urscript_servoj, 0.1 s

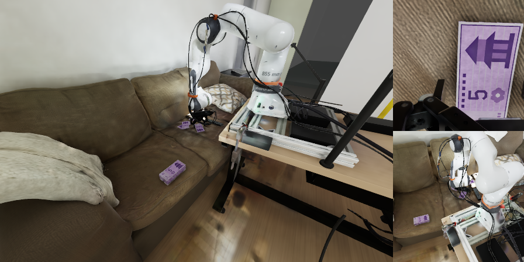R joints 3 69 -2 -117 20 183 26, 429 -40 159, -7 -5 -100, 69 71 -9, 88. Camera -76 812 779, 44 -70 -56, -85 -53 0
servoj([0.0509, 1.2109, -0.0376, -2.0374, 0.3560, 3.1887, 0.4534])
rq_move(1)

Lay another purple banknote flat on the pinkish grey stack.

servoj([0.0455, 1.2165, -0.0318, -2.0399, 0.3673, 3.2123, 0.4526])
rq_move(0)
